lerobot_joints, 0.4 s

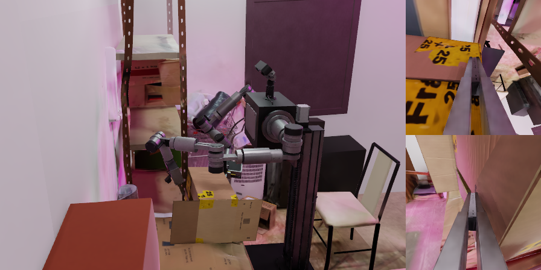R joints -40 96 -3 -94 -1 30 48, 259 215 198, 24 94 -25, 97 -23 9, 0. L joints -1 88 6 -30 72 -102 140, 450 195 168, -31 -7 -95, 20 -98 1, 0. Camera 527 1773 1033, -10 -93 -34, -99 11 0
{"right_j1.pos": -40.3, "right_j2.pos": 95.8, "right_j3.pos": -2.9, "right_j4.pos": -94.3, "right_j5.pos": -1.3, "right_j6.pos": 30.5, "right_j7.pos": 48.2, "right_grip.pos": 0, "left_j1.pos": -0.6, "left_j2.pos": 87.9, "left_j3.pos": 5.8, "left_j4.pos": -30.1, "left_j5.pos": 72.2, "left_j6.pos": -101.6, "left_j7.pos": 139.6, "left_grip.pos": 0}

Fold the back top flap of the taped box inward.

{"right_j1.pos": -40.3, "right_j2.pos": 95.8, "right_j3.pos": -2.9, "right_j4.pos": -94.3, "right_j5.pos": -1.3, "right_j6.pos": 30.4, "right_j7.pos": 48.2, "right_grip.pos": 0, "left_j1.pos": -0.3, "left_j2.pos": 87.6, "left_j3.pos": 5.7, "left_j4.pos": -30.7, "left_j5.pos": 72.0, "left_j6.pos": -101.9, "left_j7.pos": 139.1, "left_grip.pos": 0}
